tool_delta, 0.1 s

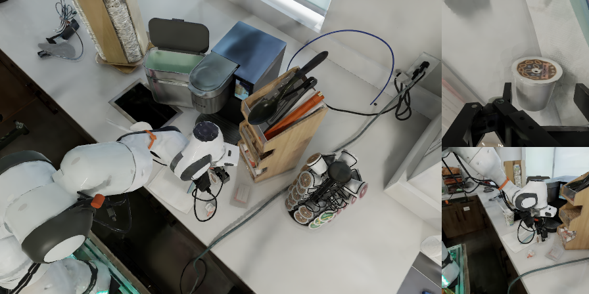R -16 1023 416, 8 100 5, -60 1 80, 70. Camera 1056, 0 89 46, 100 0 0

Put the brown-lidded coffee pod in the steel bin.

R496498510499500500501
